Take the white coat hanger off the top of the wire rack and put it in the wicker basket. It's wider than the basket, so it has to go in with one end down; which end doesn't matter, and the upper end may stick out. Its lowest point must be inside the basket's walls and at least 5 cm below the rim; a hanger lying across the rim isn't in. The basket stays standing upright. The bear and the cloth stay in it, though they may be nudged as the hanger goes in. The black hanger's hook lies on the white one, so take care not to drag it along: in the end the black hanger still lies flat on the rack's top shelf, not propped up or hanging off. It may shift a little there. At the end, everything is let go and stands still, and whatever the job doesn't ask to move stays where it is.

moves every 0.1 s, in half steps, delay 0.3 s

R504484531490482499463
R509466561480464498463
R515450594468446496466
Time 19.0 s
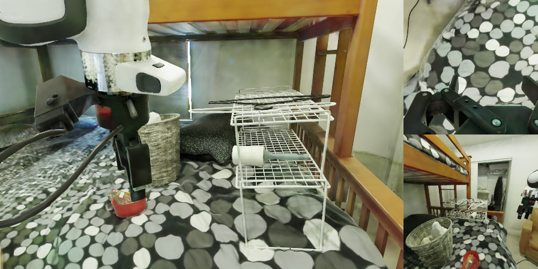C517 R472552341494599516451483586089e369445294

R523438611460436495475
R530438618456430497484
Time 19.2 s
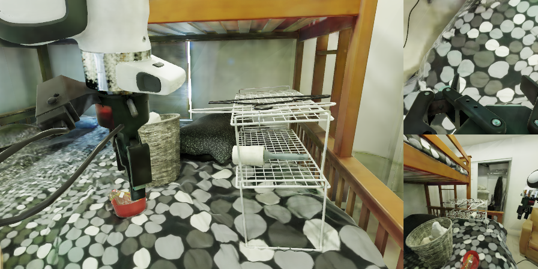C517 R471551344494599513447486583076e370445294

R536440619454428497494
R540444618454428499500
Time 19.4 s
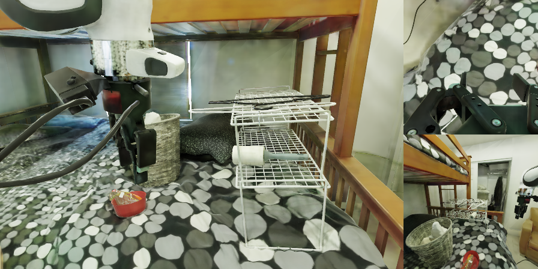C517 R471547352495600504434494575058e373444297

R545446616454428499500
R547450616454428499500
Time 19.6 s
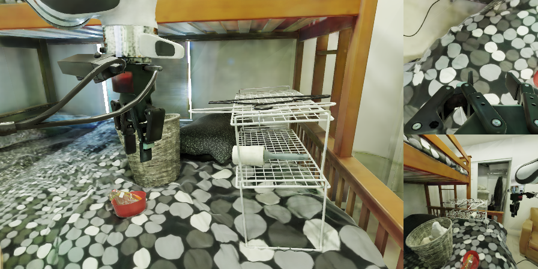C517 R472542361498600492422503562051e378443301

R546452618452428496500
R546454620452428496500
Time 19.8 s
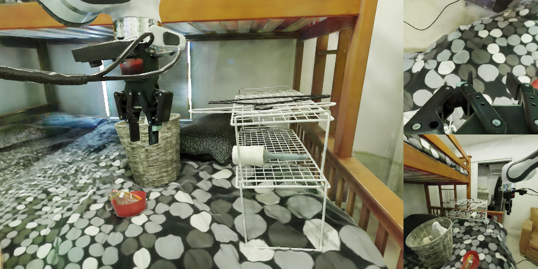C517 R474539370502598481412510546052e383442307

R546456620452428496500
R548458621454428499500
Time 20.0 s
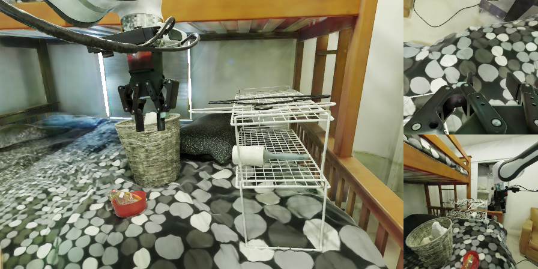C517 R476535378508596471405516527052e389442314

R548462621454428499500
R548466621454430497500
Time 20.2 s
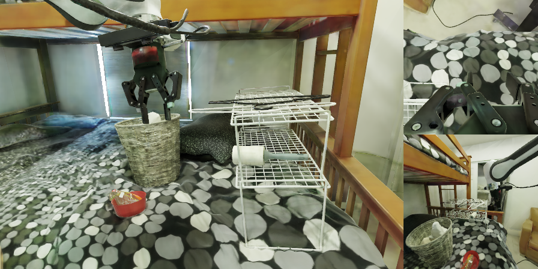C517 R478533387516591463402520507052e394443320

R548468621454430497500
R548474621454430495500
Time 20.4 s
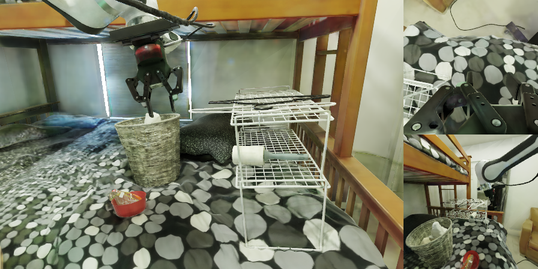C517 R481530395525587457403521486052e398444327

R546476620454430495500
R547482616454432495500
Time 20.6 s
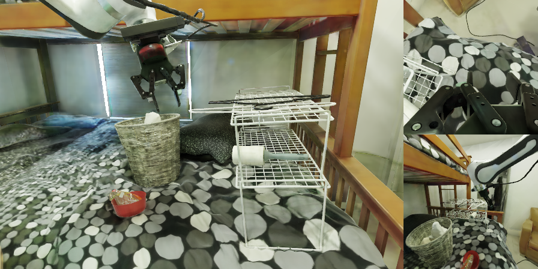C517 R483529404535581453408520466052e402447334

R547486614454432495500
R544490608456436495500
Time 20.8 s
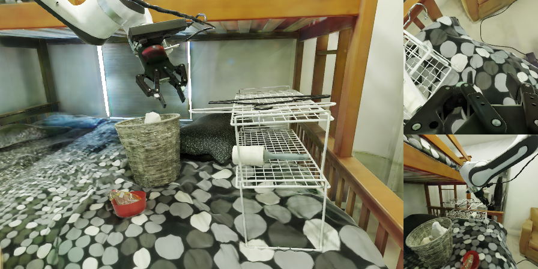C517 R486528412546575452417517447052e404449339

R542492604460440495500
R536494587468450498500
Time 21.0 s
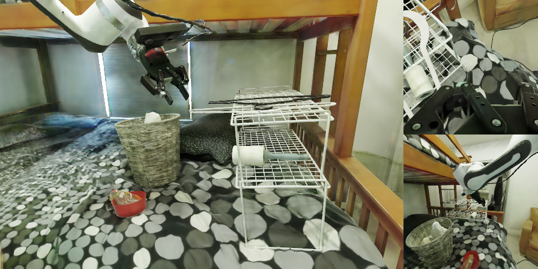C517 R489528420556569454428511431052e406452344

R532494572476460499500
R524492549486476498500
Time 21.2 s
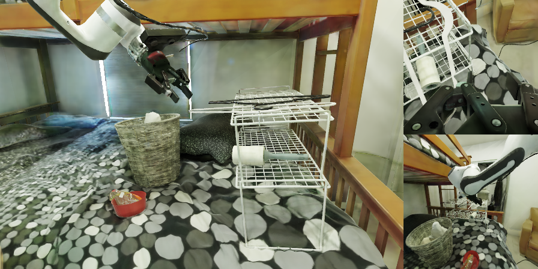C517 R492528427564563456440504420052e407454348

R516488532492486499500
R512486522496492500500
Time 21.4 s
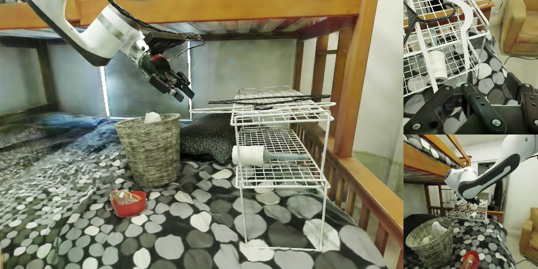C517 R493529432569560459450498414052e408456351

R508486519498494500500
R508486517
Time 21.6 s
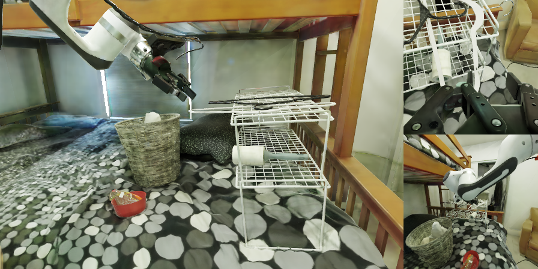C517 R495529434570559460453496412052e408457352

R508488517
R506492515
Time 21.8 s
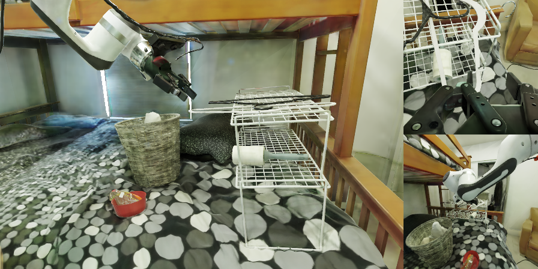C517 R495529434570559460454495412052e408457352

R503496510
R501500506
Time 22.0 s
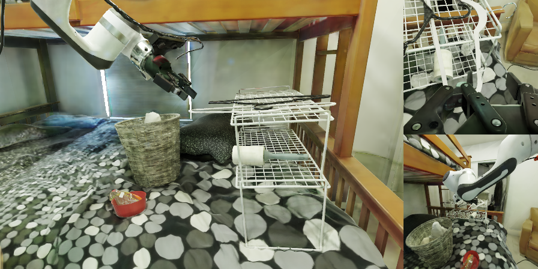C517 R495528435571558460454495411052e408457352

hold
hold
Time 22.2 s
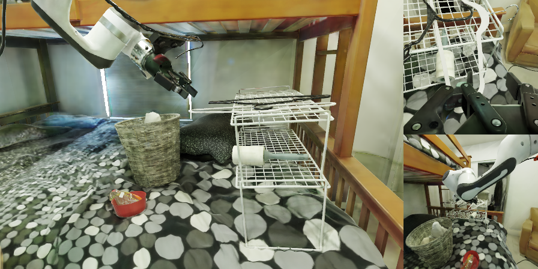C517 R496527436571558461455495411052e409457353

hold
hold
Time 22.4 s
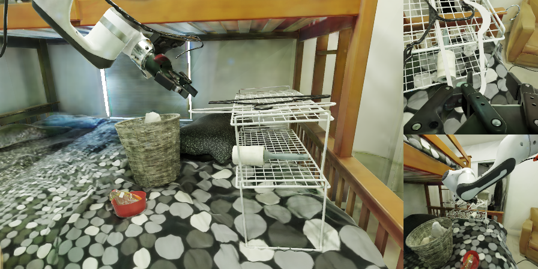C517 R496527436571558461455495411052e409458353

hold
R520514488
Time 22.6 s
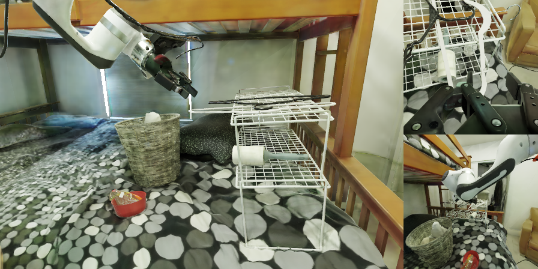C517 R496527436571558461455495411052e409458353

R539528480
R556542470
R567550462
R565552457
R559550459
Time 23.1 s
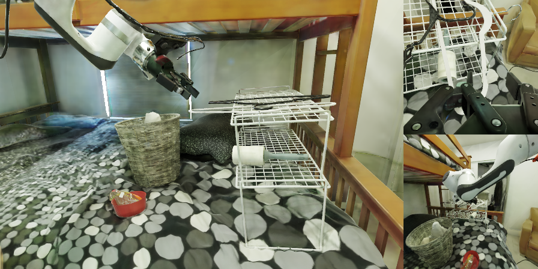C517 R499529436572558461455495411052e410458353

R547544463
R538538466502500500500
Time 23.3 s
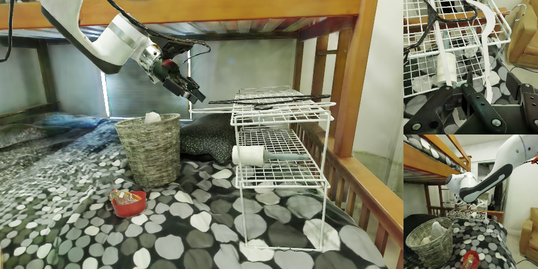C517 R505533433571558461455495411052e412459353

R526530471
R519524476
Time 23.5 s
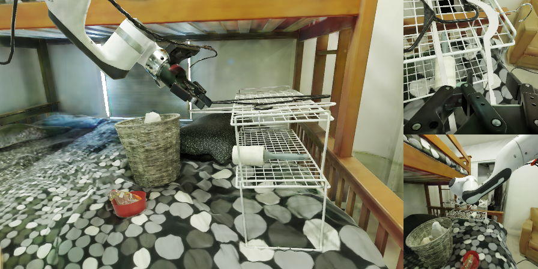C517 R509536431571558461455494411052e414460353

R508516481
R504510484
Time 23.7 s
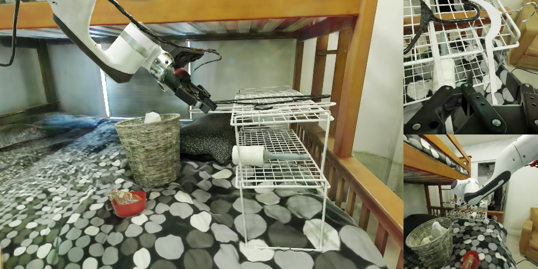C517 R512538430571558461455494411052e415460353

R500508486
R500508486
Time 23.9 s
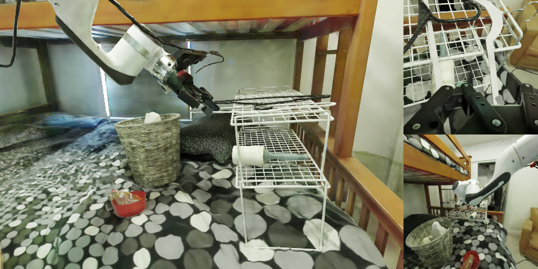C517 R513539429571558461455494411052e415461353

R500506486
R500506486
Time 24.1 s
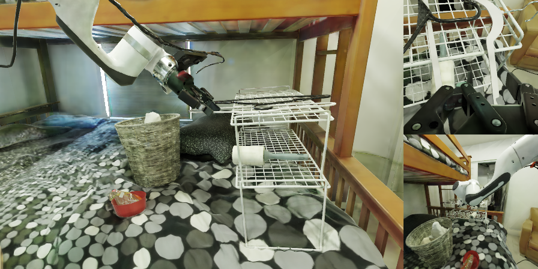C517 R513540429571558461456494411052e415461353

R500506486
R499502488
R497498492
R495492493
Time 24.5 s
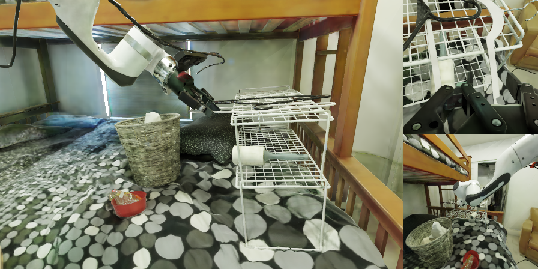C517 R513541428571558461455494411052e416461353

R495492495
R496494498
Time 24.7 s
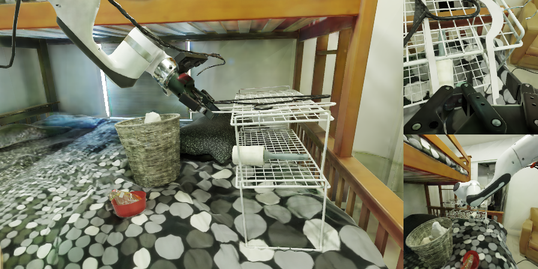C517 R514541428571558461455495411052e416460353

hold
hold
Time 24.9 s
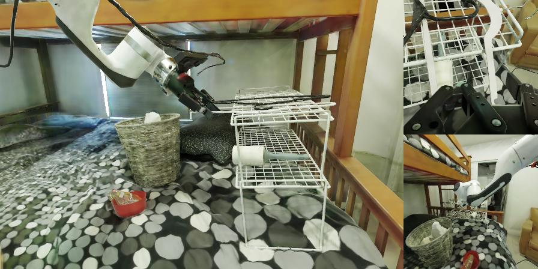C517 R513541427571558461455495411052e415460352

R500504502
R502504502
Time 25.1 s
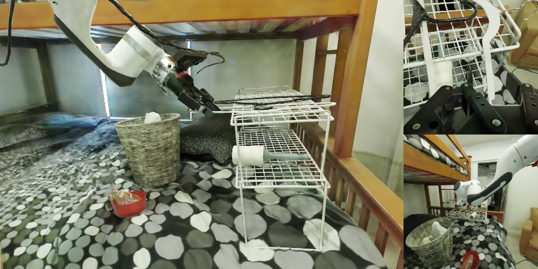C517 R513540427571558461455496411052e415459352

R502502502
hold
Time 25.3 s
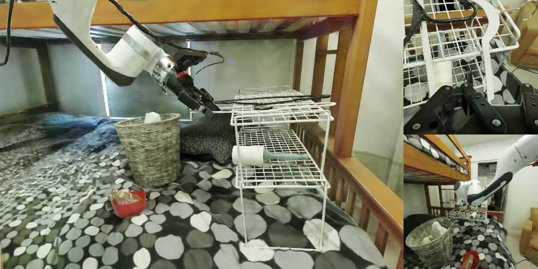C517 R513540427571558461455495411052e415459352

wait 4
R502502502500500500460
R502502502500500500460
R502502502500500500460
R502502502500500500461
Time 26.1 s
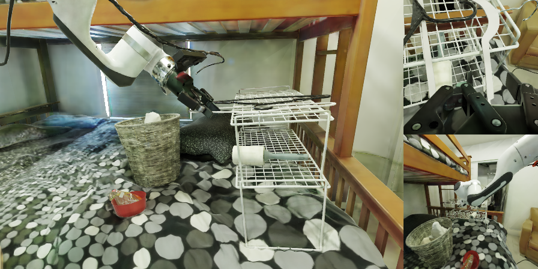C517 R513540427571558461455495411049e415459352

R502502502500500500470
R502502502500500500479
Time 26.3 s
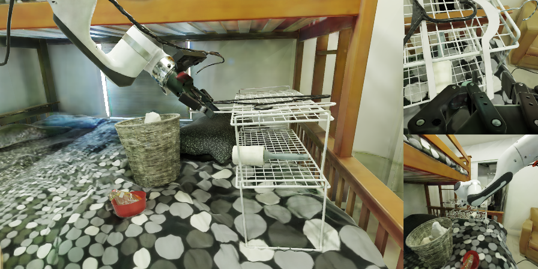C517 R513540427571558461455495411030e415459352

R500490502498500504488
R500480502493500507489
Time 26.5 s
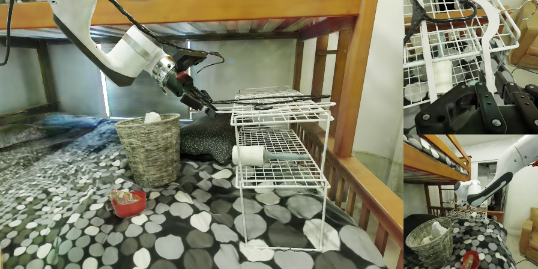C517 R513540427571558461455495411012e415459352

R498468496491502511490
R495458489486502512490
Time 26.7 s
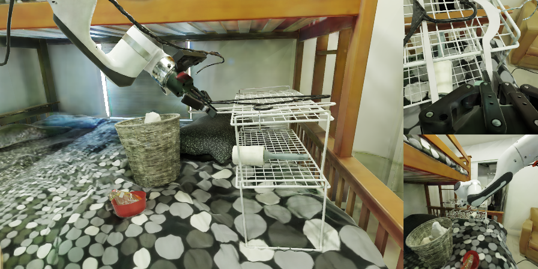C517 R513540427571558461455495411010e415459352

R489452471486502514490
R485452456486502516490
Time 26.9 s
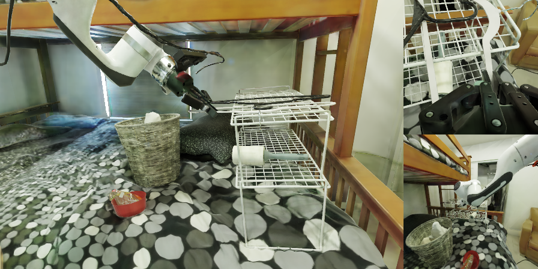C517 R513539427571559461456494411010e415459352

R478454431486502516490
R474452410488502515490
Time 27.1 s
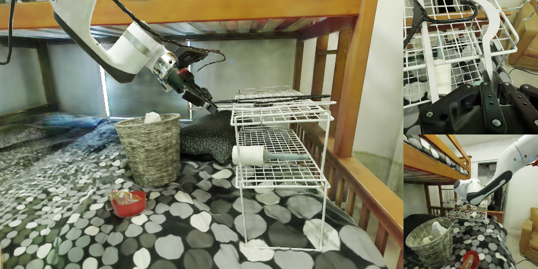C517 R513537426570559459456491411010e415459352

R467458389490502513490
R459464374493502511490
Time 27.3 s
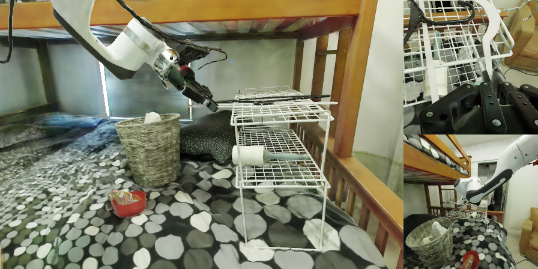C517 R513534424568560458456488411010e414458350

R449462367495500509490
R445458369497498508490
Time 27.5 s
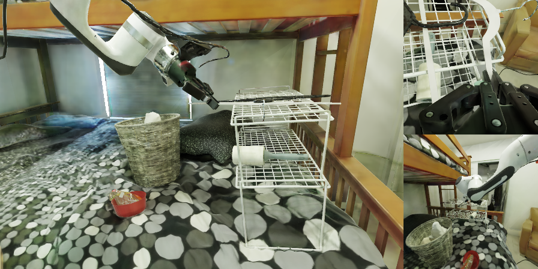C517 R513532418566561456455485412010e413456347

R429436385503500508490
R415414399507500509490
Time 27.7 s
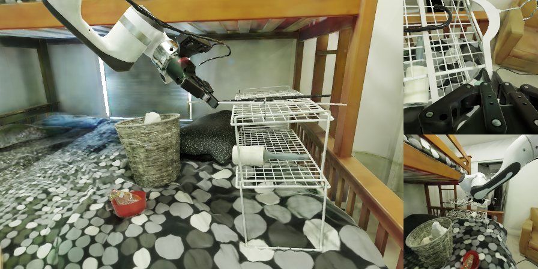C517 R512530410564561454454483413010e410452342

R393392433515504510490
R376378457521506513490
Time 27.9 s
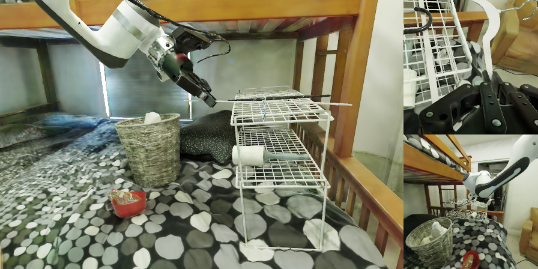C517 R509527402564562453453483413010e406449336

R361376486526512515490
R350380506528514517490
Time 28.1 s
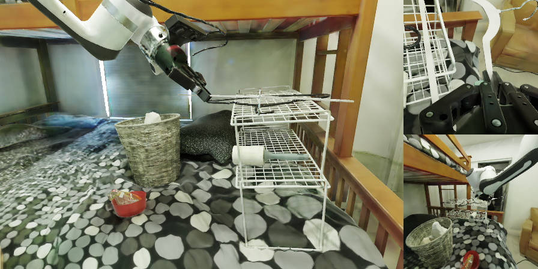C517 R504520398562564455452485413010e400445330

R346390528534518522490
R349396547538522523490
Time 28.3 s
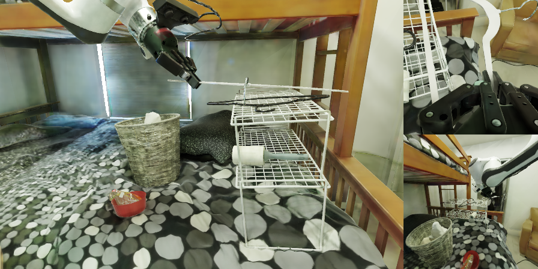C517 R496510397559569459450491414010e394443324

R354406563541526525490
R356412574545528526490
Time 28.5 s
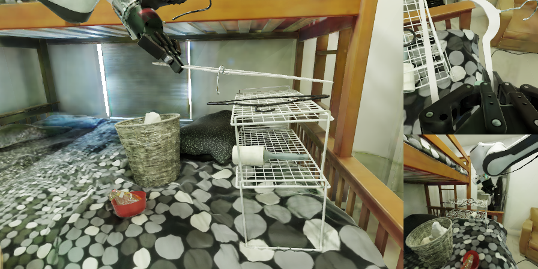C517 R485502399555575463447496415010e390442320

R359422584547530528490
R360428590549532528490
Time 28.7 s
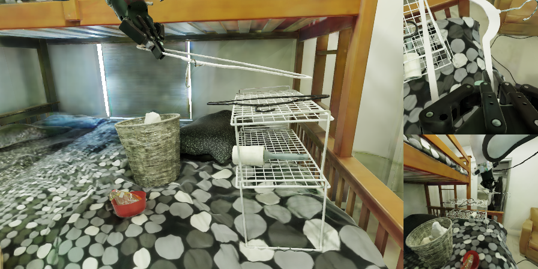C517 R474495404549582469442503418010e387442318

R366434593551532530490
R370440597551532530490
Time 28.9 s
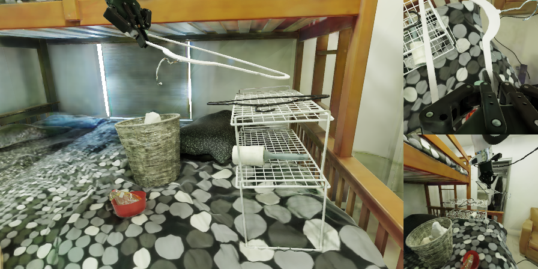C517 R464489410542588477437511423010e386442317

R378448598551532530490
R385452603553532528490
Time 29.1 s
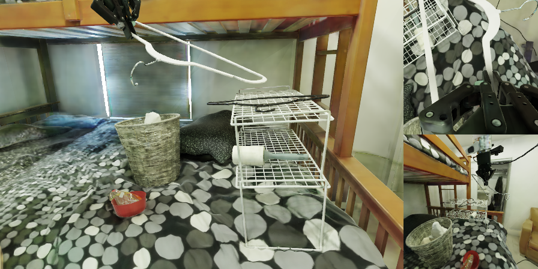C517 R455484418534593488430517431010e386442317

R395458606555532529490
R401462607555532529490
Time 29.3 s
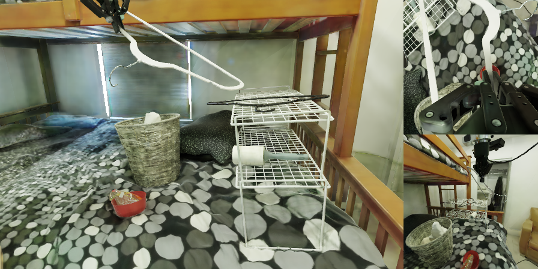C517 R446480425527596498423520440010e386442318

R407468604555532529490
R412474600553530526490
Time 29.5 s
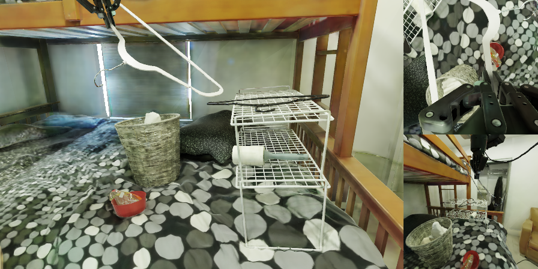C517 R439478434521597510417523450010e385442317

R418482597553530526490
R424488596553532526490
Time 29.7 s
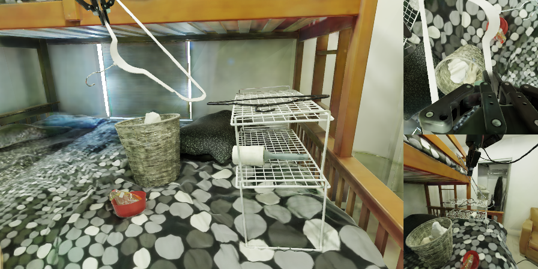C517 R433474443515596524411524461010e385442317

R433492593553532526490
R439496591553532526490
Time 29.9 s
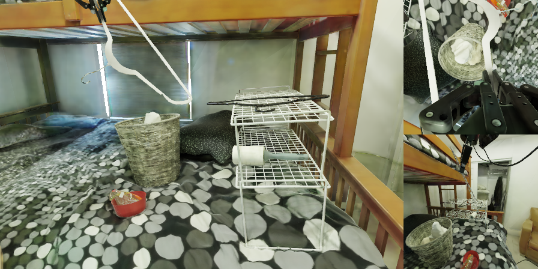C517 R428472452511592537407523471010e384442317

R447500592553530526490
R455502593553530528490
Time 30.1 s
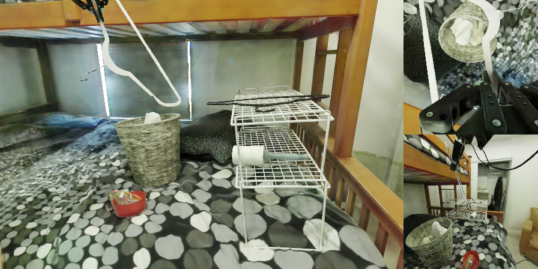C517 R423471461509587549404520483010e384442317

R464506596553530528490
R472508601553530528490
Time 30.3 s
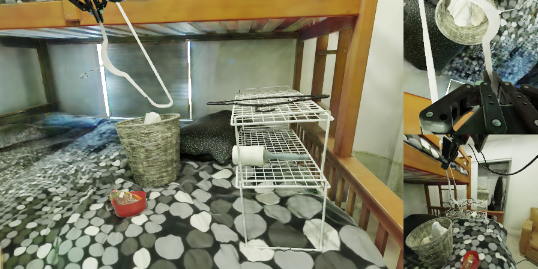C517 R420470470509579561401516494010e383442317

R480512602551528526490
R488514599547526526490
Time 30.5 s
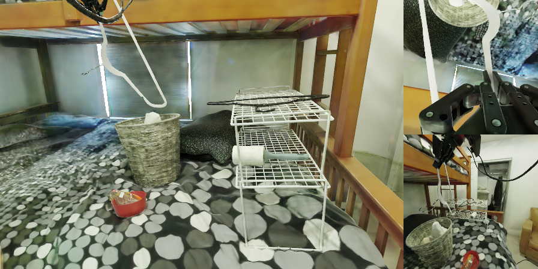C517 R418469477509569571401509504010e383442318

R496512582538520519490
R502510565528516515490
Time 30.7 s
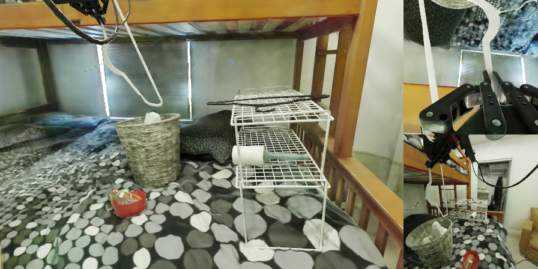C517 R417469485511559580401501513010e384442321

R501504538517510510490
R500498520507504505490
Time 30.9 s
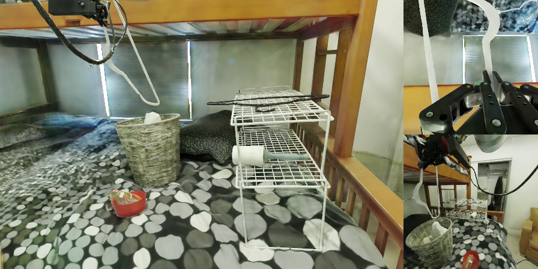C517 R416470492513550586402494519010e387443325

R497492508
R494488503
